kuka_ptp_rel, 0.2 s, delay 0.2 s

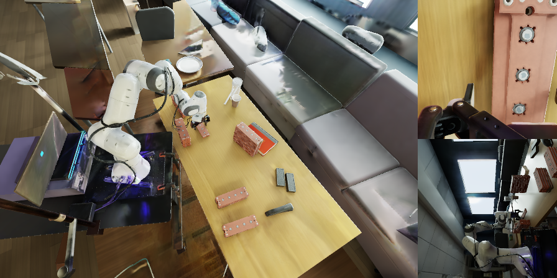R joints 56 46 -11 -119 24 160 92, 402 365 10, -3 -1 -100, 93 37 -3, 89. Camera 379 -481 1173, 6 53 -84, 100 -10 1

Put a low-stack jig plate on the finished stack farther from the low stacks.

PTP_REL {A1 -0.13, A2 0.05, A3 0.10, A4 0.00, A5 -0.16, A6 0.14, A7 0.08}
GRIP(85.1)
